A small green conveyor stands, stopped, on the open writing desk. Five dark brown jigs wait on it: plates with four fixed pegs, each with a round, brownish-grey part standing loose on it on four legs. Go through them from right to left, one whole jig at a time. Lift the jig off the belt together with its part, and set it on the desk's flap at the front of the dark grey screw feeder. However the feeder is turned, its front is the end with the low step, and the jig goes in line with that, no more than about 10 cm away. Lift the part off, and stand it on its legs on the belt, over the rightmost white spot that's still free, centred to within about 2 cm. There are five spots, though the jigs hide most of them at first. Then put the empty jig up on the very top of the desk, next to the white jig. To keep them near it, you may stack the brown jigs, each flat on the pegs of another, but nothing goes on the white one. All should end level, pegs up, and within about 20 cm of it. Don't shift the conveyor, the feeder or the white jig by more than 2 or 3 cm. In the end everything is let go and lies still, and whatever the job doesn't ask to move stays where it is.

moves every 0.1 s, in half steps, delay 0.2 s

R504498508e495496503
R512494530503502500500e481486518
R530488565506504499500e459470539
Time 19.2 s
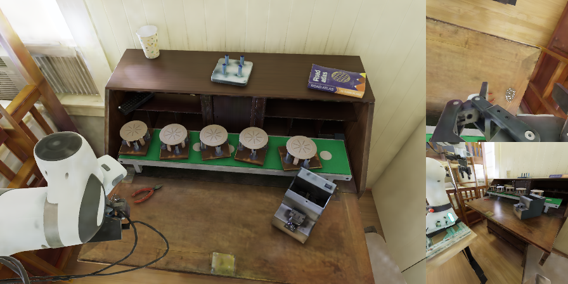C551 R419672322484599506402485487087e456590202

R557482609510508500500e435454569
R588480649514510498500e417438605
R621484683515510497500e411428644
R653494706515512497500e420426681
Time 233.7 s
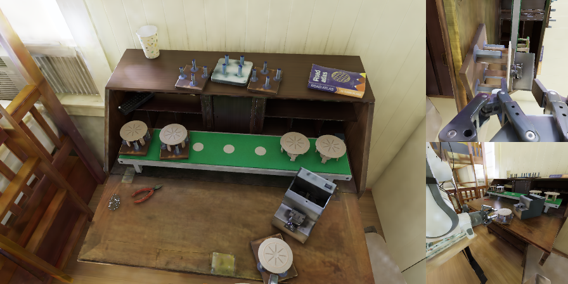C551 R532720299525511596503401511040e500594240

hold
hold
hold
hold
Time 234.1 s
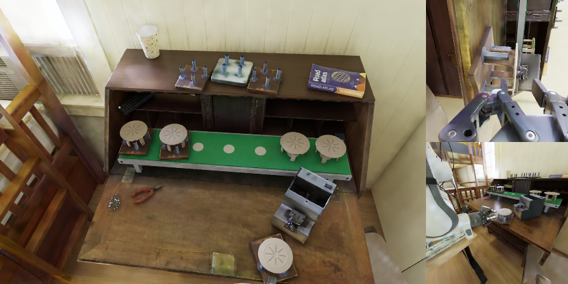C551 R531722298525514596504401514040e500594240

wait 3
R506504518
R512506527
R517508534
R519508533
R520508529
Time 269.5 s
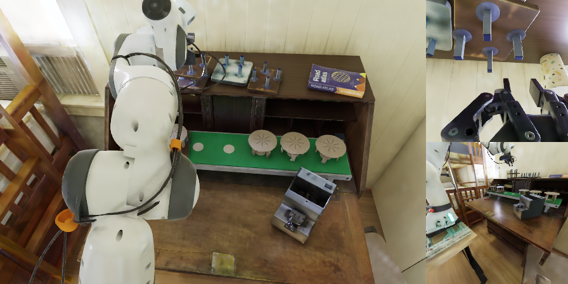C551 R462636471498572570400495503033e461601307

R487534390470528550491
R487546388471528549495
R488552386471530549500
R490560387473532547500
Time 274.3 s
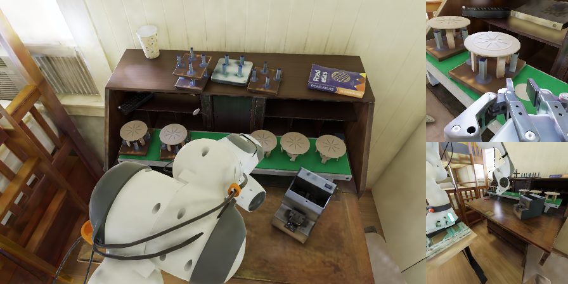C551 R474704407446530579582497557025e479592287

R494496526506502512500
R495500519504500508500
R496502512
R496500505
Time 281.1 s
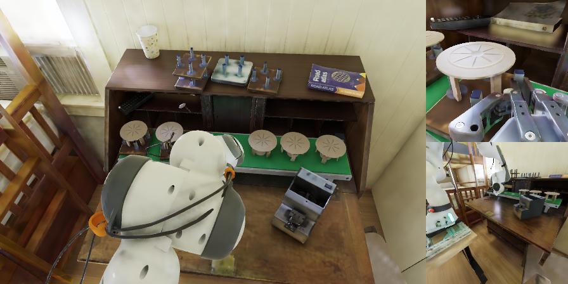C551 R464707424463524590593502538013e479598296

R495444503
R494448508
R494450513505500504490
R495450516506500505490
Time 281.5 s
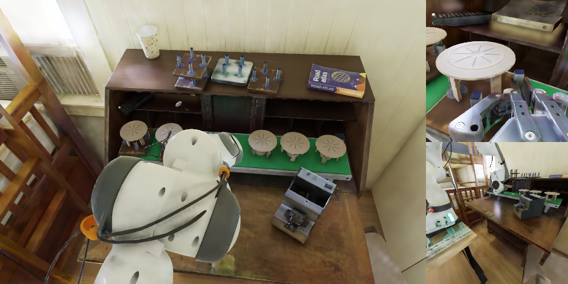C551 R464706422464527589593499538013e477595294

R495454516506500505490
R497462513505500504490
R500476510
R501490506
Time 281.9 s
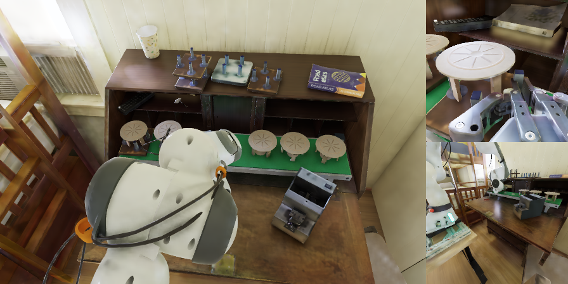C551 R464702422464526589593500538013e476594293

R502502504
R502506501
R502508501
R500508503
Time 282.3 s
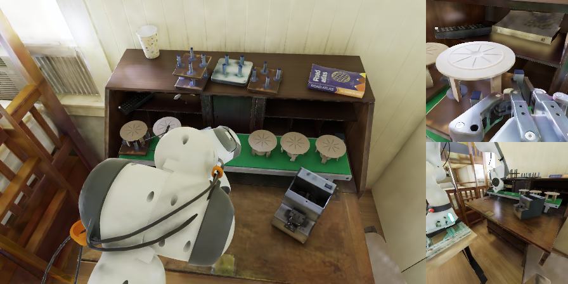C551 R463699423464525590593500538013e475593292

R499506502
R498506503
R499506504
R499504504
R499502504
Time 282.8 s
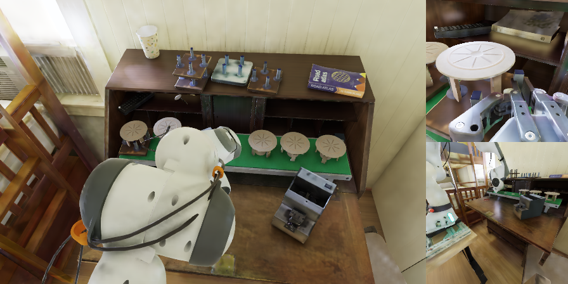C551 R464700423464525590593500538013e475593292

R502500504
R502498504
R503498505
R505498504
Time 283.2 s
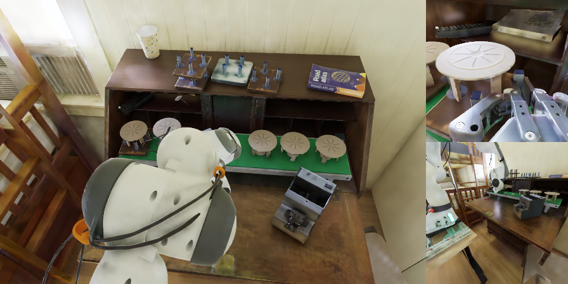C551 R463700423463525590593501538013e476593292

R503498502
hold
hold
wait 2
R511496476
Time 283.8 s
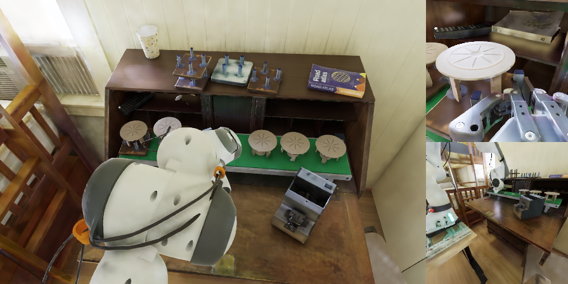C551 R464700423463524590593500538013e476593292

R524490450500504500490
R536488426
R541486403500506500490
R540484389500508500490
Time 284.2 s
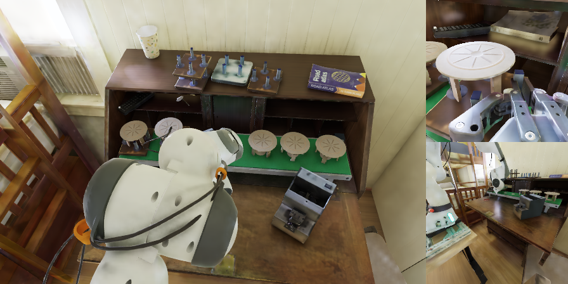C551 R466700422464524590593500537013e476593291

R536482383498508499490
R532480382498508499490
R531480384500508497490
R532480385500508497490
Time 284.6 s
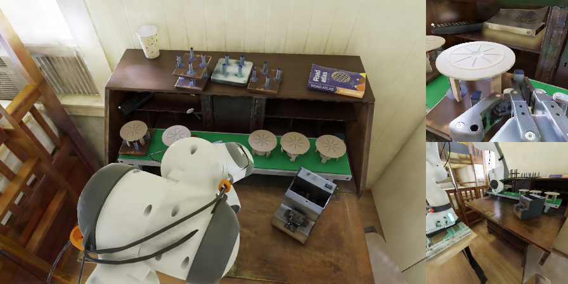C551 R474701411468523592594501533013e476589286

R534482386500508497490
R538484387498508499490
R537486389500508500490
R539486390500508500490
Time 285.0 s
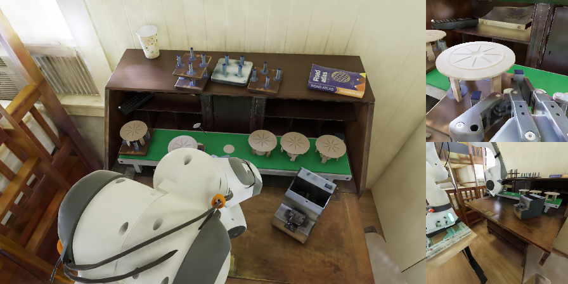C551 R480701397472524593596501529013e473585279

R539486393500510500490
R539488396500510500490
R538488397500510500490
R538488397500510500490
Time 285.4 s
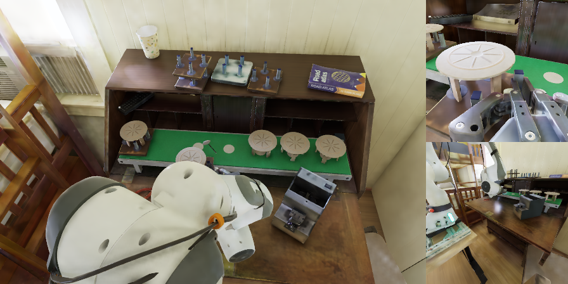C551 R488702384476524594597501525013e471583274

R540488399503510500490
R541490400503512500490
R543492401503512500490
R541494403501512498490
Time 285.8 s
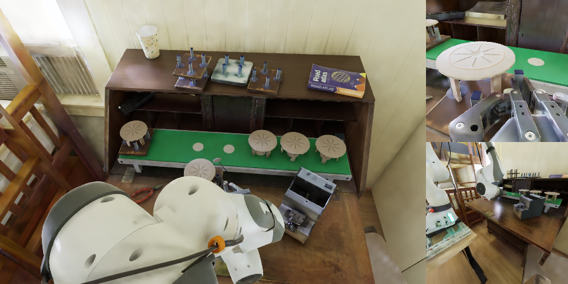C551 R495703372481524595598501520013e471581270

R542494406503512500490
R543494407503512500490
R542494408503514500490
R544498410503514500490
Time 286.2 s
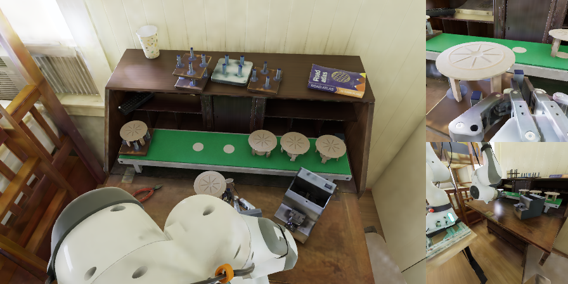C551 R504705359487524596599501514013e473581266

R542500411502514501490
R544502412502514501490
R546506416503514502490
R546510419504514501490
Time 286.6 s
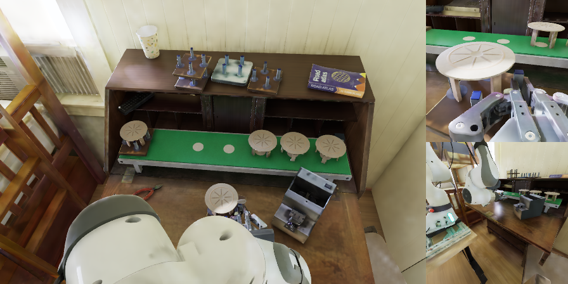C551 R513707347493524597600501507013e475581262

R548516420504516501490
R551522423504516501490
R553524427503516502490
R558526431504516501490
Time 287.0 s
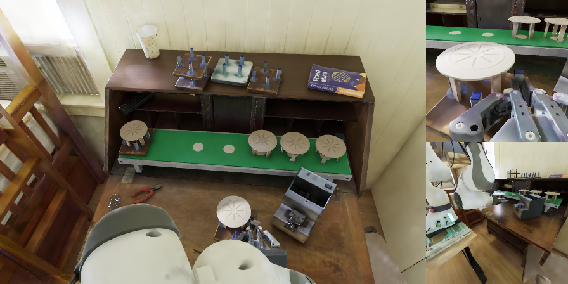C551 R521709336501524597600500499013e478582259

R559528435506516502490
R563532437506518502490
R563538440506518502490
R565544444504518501490
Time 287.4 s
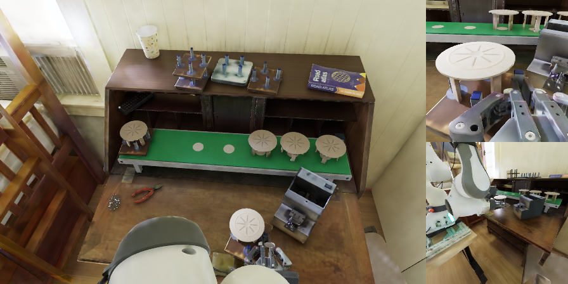C551 R530713325510524597599500490013e485584256

R563546450504518501490
R545534466504512501490
R536536477504512501490
R530536485504512501490
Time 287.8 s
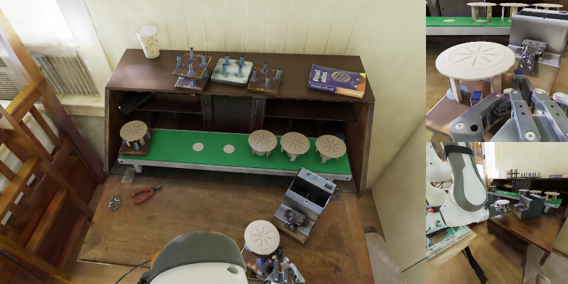C551 R540719317519523596598501481013e493589253

R526536487503512502490
R522530489503510502490
R513528490504508501490
R506524492503506500490
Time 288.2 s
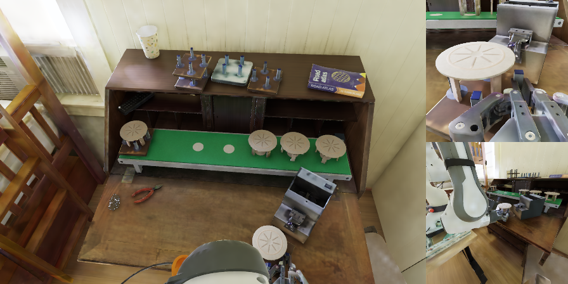C551 R546725315523523595597501477013e499594252

R501522493503506500490
R497520495
R494512495
R494510495
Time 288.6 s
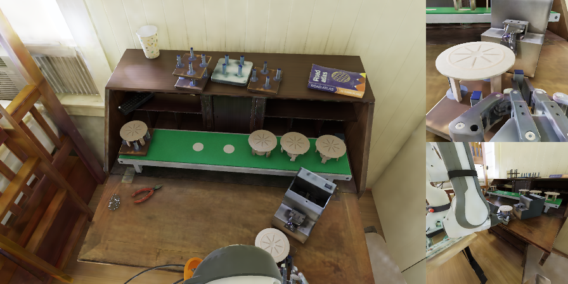C551 R547729314524523594597501475013e503597252

R494510495
R494508495
R494508495
R494506495
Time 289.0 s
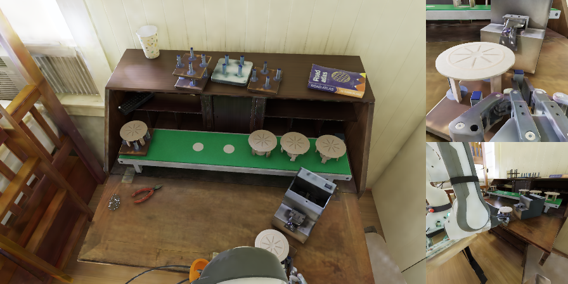C551 R547731315524522594597501475013e505599252

R494502495
R492502494
R492500494
R492500494
